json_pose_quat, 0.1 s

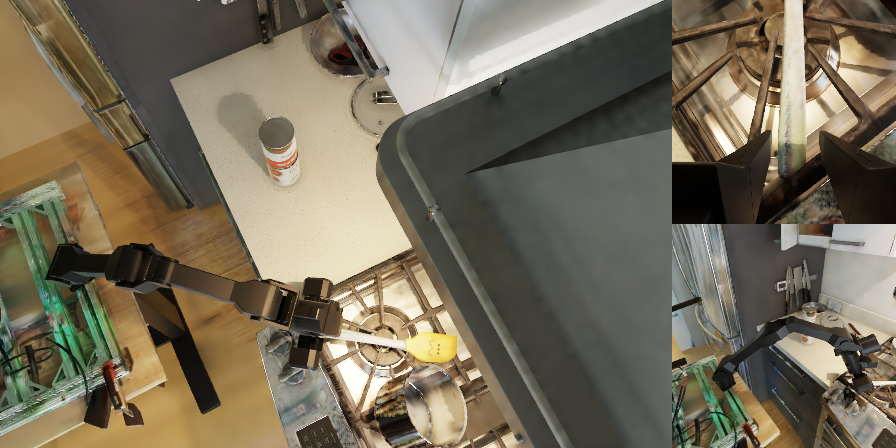R 385 -436 68, 34 -33 -88, -71 -70 -1, 35. Camera 289 -611 1466, 17 24 -95, 82 -57 0
{"arm": {"position": [0.385, -0.436, 0.068], "rotation": [0.090, 0.894, -0.376, 0.226], "gripper": 0.035}}

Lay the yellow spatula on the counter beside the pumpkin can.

{"arm": {"position": [0.386, -0.437, 0.064], "gripper": 0.036}}
